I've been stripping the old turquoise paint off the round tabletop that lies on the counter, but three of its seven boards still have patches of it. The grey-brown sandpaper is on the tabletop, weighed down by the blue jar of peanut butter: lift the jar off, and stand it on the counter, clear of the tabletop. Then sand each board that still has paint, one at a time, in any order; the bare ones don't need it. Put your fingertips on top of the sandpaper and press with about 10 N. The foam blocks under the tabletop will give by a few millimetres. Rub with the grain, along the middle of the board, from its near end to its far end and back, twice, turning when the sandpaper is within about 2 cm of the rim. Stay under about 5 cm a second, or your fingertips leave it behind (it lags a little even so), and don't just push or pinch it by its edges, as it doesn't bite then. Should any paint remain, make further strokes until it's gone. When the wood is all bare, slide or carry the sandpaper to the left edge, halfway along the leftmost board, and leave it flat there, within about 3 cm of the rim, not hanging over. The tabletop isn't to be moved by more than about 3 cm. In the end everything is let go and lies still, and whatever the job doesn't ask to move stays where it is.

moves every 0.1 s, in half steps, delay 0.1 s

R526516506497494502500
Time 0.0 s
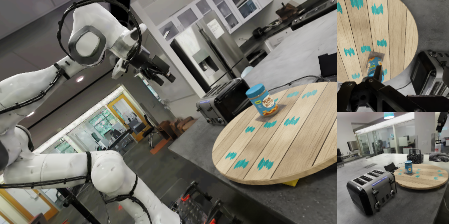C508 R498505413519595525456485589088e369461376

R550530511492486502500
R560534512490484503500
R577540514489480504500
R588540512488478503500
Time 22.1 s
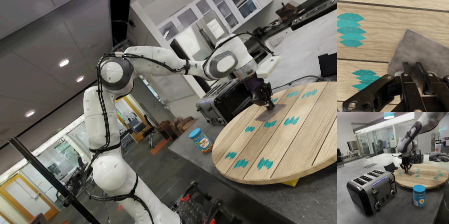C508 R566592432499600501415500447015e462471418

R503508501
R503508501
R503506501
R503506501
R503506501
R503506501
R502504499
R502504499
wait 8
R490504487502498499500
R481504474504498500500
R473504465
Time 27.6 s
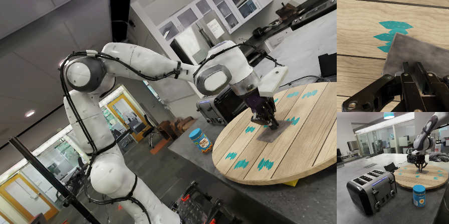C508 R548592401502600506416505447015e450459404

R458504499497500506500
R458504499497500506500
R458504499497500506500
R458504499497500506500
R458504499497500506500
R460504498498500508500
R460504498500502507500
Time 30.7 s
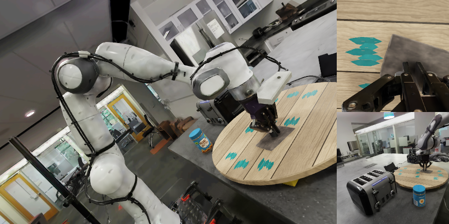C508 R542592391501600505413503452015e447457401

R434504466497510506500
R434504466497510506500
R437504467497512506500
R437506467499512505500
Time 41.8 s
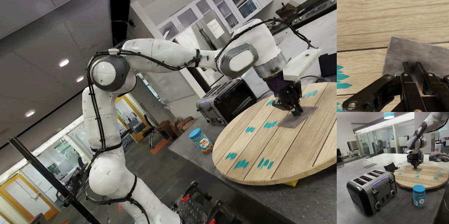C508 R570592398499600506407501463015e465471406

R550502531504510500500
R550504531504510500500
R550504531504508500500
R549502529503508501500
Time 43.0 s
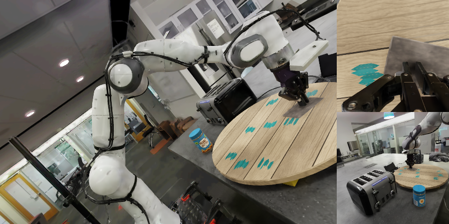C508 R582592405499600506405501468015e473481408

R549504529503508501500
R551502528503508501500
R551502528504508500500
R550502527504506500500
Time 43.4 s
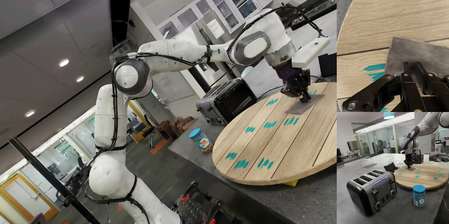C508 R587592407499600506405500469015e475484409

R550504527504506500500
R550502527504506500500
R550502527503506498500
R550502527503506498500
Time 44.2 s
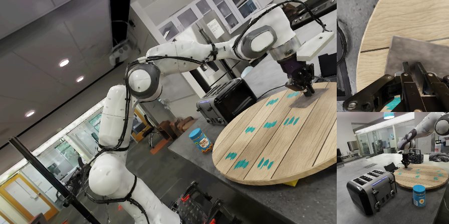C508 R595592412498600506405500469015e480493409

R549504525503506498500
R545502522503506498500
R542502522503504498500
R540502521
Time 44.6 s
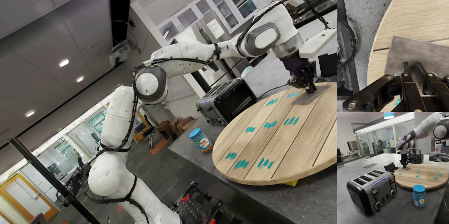C508 R598592413498600506405500470015e482498409

R537502520503504498500
R537502520503506498500
R531502517503506498500
R527502515503506498500
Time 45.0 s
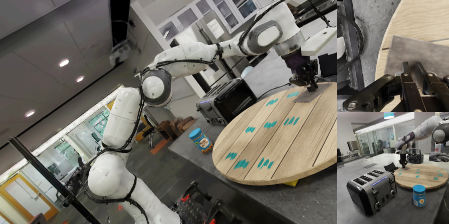C508 R601592415498600506405500470015e484502409

R521502513
R518502511
R517502509
R515502510
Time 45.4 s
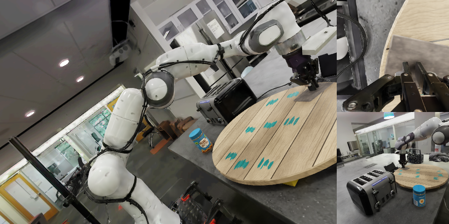C508 R602592415499600506405500470015e485505408

R514502508
R514502508
R514502508
R514502508
R514502508
R514502508
R514502508
R512502509
R512502509
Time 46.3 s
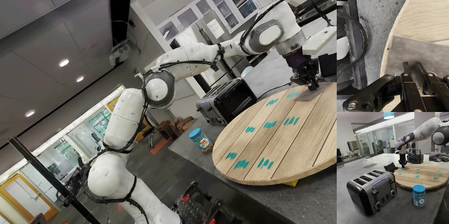C508 R602592415499600506405500470015e485505408

R512502509
R497502499502504499500
R481504490500504500500
R469504483498504501500
R457504477497504502500
R449504472496504505500
R442504467496502505500
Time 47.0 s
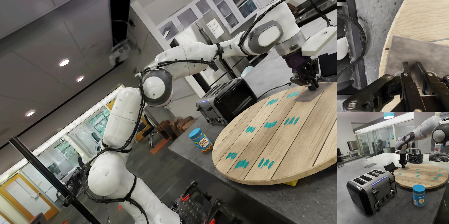C508 R602592415500600506404502471015e484502409

R436506465497502506500
R432506463497500506500
R430506462495500507500
R430506462495498507500
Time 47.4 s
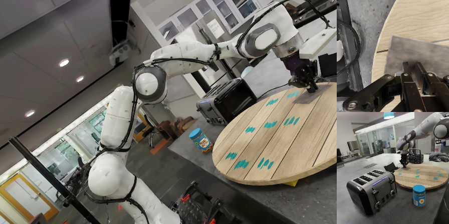C508 R599592413501600506404503472015e482496409

R431506464495498507500
R432506463497498506500
R432506463497498506500
R432506463497498506500
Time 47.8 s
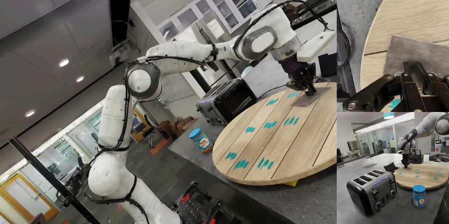C508 R594592410501600506404503472015e479490408

R432506463497498506500
R433506464497498506500
R432506465495498507500
R432506465495498507500
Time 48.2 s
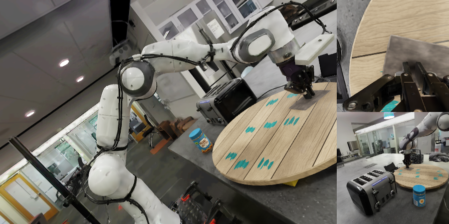C508 R590592408501600506404503472015e476486408

R432506465497498506500
R434506466497500506500
R432506465497500506500
R433506467497498506500
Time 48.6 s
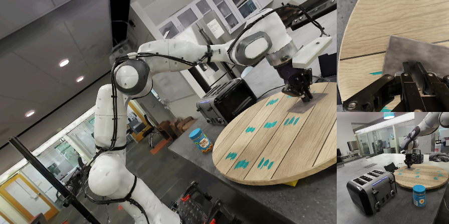C508 R586592406501600506404502472015e474483407

R433506467497498506500
R433506467497498506500
R434506466497498506500
R434506466497498506500
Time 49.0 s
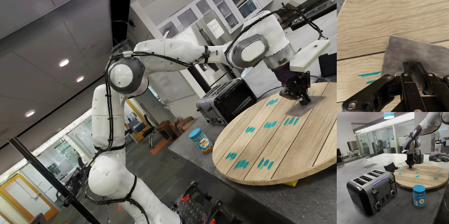C508 R582592404500600506404502472015e472480407

R434508466497498506500
R434508466496498505500
R434508466496498505500
R432508465496498505500
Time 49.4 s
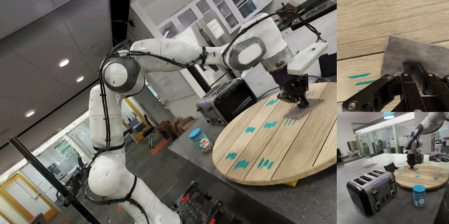C508 R578592402500600506404502472015e470477406

R432506465497500506500
R432508465497500506500
R500500500500500500500
R500500500
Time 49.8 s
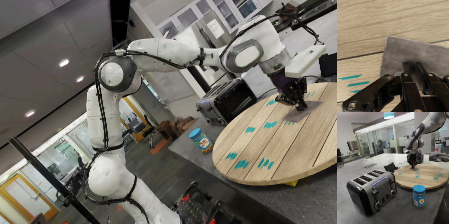C508 R575592400500600506404502472015e468475406

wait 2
R487502494
R474504487498500504500
R463504480
R451506475497500506500
R442506471497500506500
R435506468498500508500
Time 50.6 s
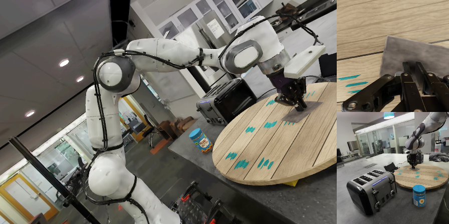C508 R574592400500600505404502472015e468474406

R500500500500500500500
R500500500
hold
hold
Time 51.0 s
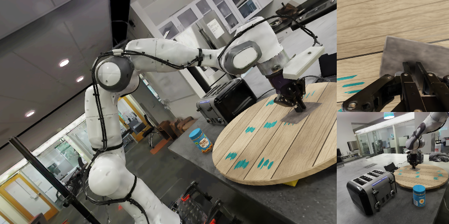C508 R574592399500600505404502472015e467473405

R480502489
R454502476498500504500
R440504468
R424504460498500508500
R421504458498500508500
R421502458500500507500
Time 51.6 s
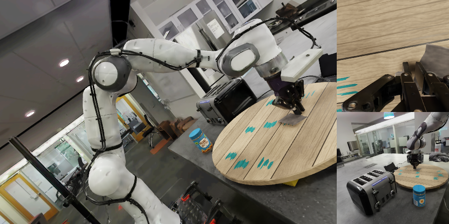C508 R570592397500600505404501473015e465471405

R422504460499498505500
R423506459499498505500
R425506462
R428506463
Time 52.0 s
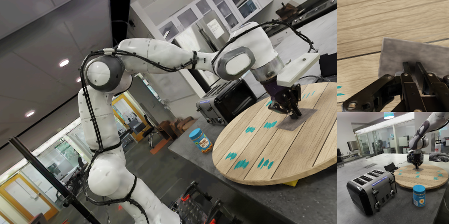C508 R564592394499600505404501472015e462468404

R431506464
R431506464
R432506465
R432506465
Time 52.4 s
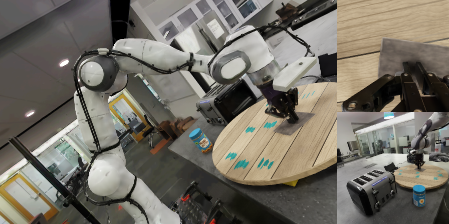C508 R560592392499600505404501472015e459466403

R432506465
R432506465
R433506464
R433506464
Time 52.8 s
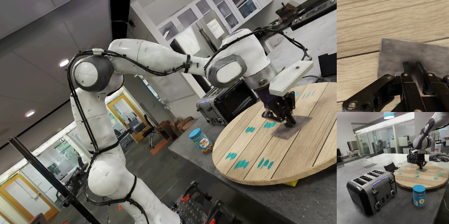C508 R555592390499600504404501472015e456463402

R433506464
R433506464
R433506464
R433506464
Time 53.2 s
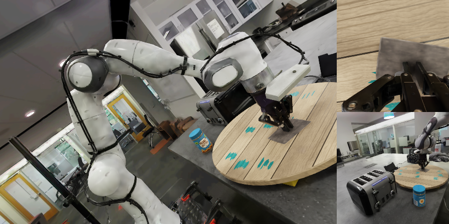C508 R551592388499600504404500472015e454461401

R433506464
R433506464
R433508464
R434508466
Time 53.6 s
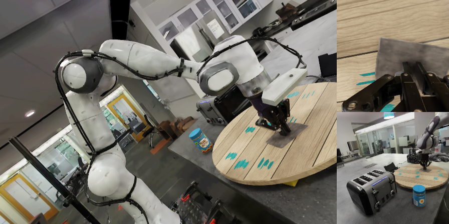C508 R546592385499600504404500472015e451460400

R434508466
R434508466
R433508464
R432508465
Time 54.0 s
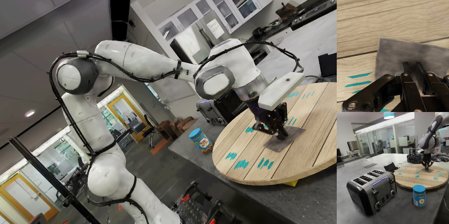C508 R542592383499600504404500472015e448458399

R432508465
R432508465
R433508467
R434508466
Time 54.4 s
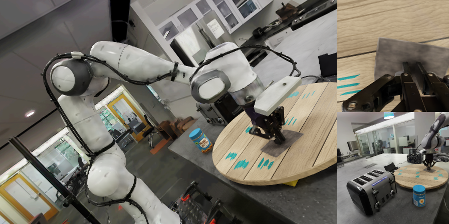C508 R538592381499600504404500472015e445456397

R434508466
R434508466
R433508467
R433508467
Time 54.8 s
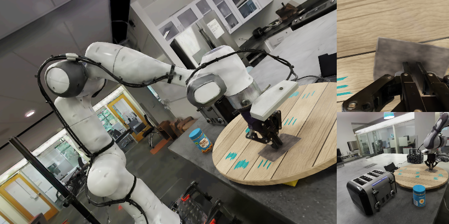C508 R533592378499600504404500472015e443455396

R432508465
R433508467
R434508466
R434508466
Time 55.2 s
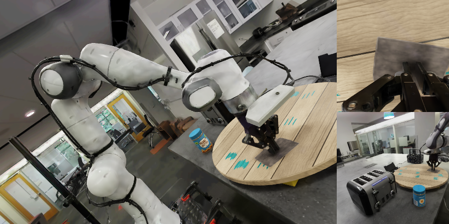C508 R529592376499600504404500472015e440454395

R434508466
R433508467
R435508468
R437508471
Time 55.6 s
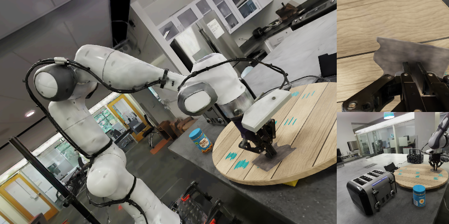C508 R524593373499600504404500472015e437453394

R443508473
R456510479
R469510486
R478510490
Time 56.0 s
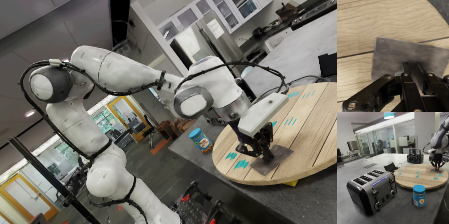C508 R521592372499600504404500472015e435452393

R484510493
R484510493
R484510493
R484510493
R484510493
R484510493
R484510493
R484510493
R484510493
R484510493
R484510493
R484510493
R484510493
R484510493
R497508502
R510508510505500504500
R521506516505500504500
R531506522506500503500
R536506526506500503500
R542506529505500501500
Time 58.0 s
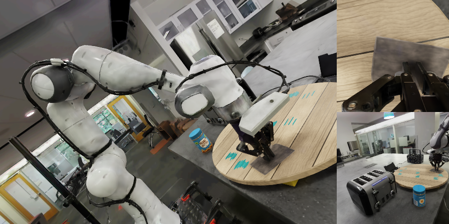C508 R523592373499600505404500472015e436452394

R545506530
R545506530
R545506530
R546504531
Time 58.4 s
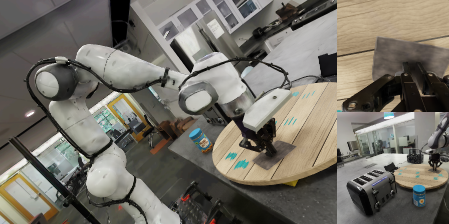C508 R526593375499600505404501472015e438453394

R546504531
R546504531
R546504531
R546504531
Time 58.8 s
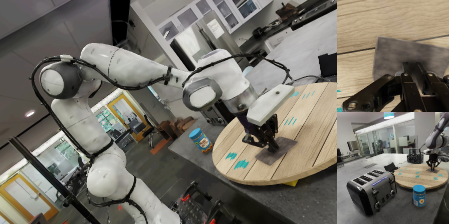C508 R530592378499600506405501470015e440454395

R547504530502504503500
R547504530502506503500
R547504530502506503500
R549504529502506503500
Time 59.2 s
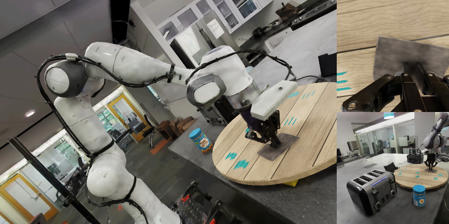C508 R534592380499600506405501470015e443455396

R548504528504506502500
R548504528504506502500
R548504528503506501500
R548504528501506502500
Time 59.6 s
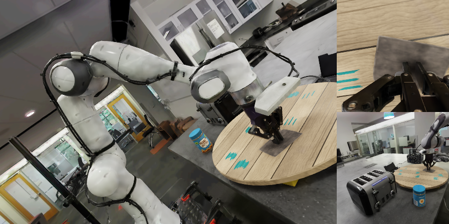C508 R539592383498600506405500470015e446457398

R548504528501506502500
R549504529501506502500
R548504528501506502500
R550504527504506502500
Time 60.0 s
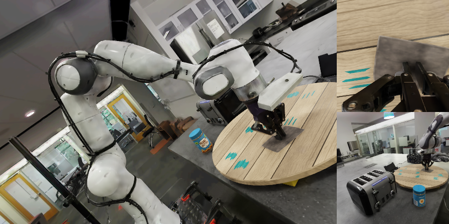C508 R542592385499600506405500469015e448458398

R550504527504506502500
R550504527504506502500
R551504528503506501500
R551504528501506502500
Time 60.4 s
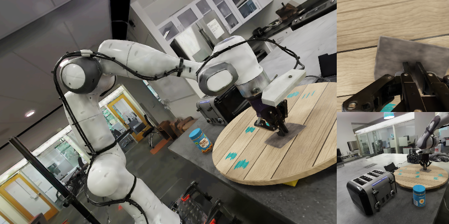C508 R547592387498600506405500469015e451460399

R551504528501506502500
R551504528501506502500
R551504528503506501500
R550504527503506501500
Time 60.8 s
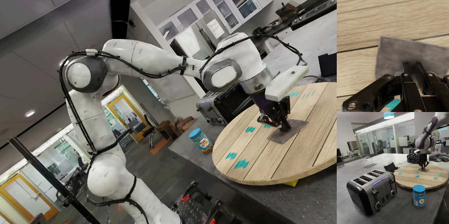C508 R551592390498600506405500469015e454462400

R548504528503506501500
R550502527503506501500
R548502528503506501500
R545504527501506502500
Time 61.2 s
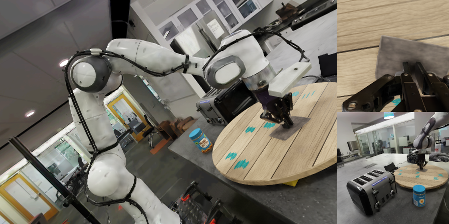C508 R555592391498600506405500469015e456463401

R542504524501506502500
R541502523503506501500
R539502524503506501500
R539502524503506501500
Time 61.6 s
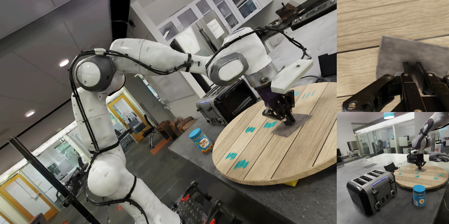C508 R558592393498600506405500469015e458465402

R534502520503506501500
R529502518503506501500
R525502516503506501500
R522502515503506501500
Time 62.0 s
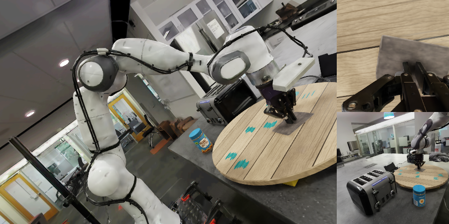C508 R560592394498600506405500469015e459466402

R521502513503506501500
R520502514503508501500
R520502514503508501500
R520502514503506501500
R520502514503506501500
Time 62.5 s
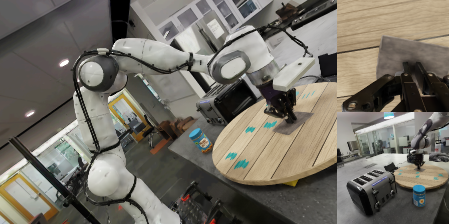C508 R560592394498600506405500469015e459466402

R520502514503506501500
R520502514503506501500
R520502514503506501500
R520502514503506501500
R520502514503506501500
R529502518503506501500
R538502522503506501500
R544502525503506501500
R548504528503506501500
R549504529503506501500
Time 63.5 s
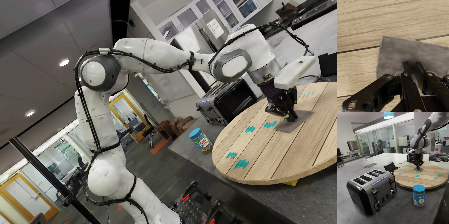C508 R562592395498600506405500469015e460467402

R551502528503506501500
R551502528503506501500
R551502528503506501500
R551502528503506501500
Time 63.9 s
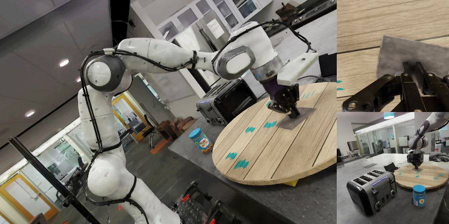C508 R566592397498600506405500469015e463469403

R551502528503506501500
R551502528503506501500
R551502528503506501500
R551502528503506501500
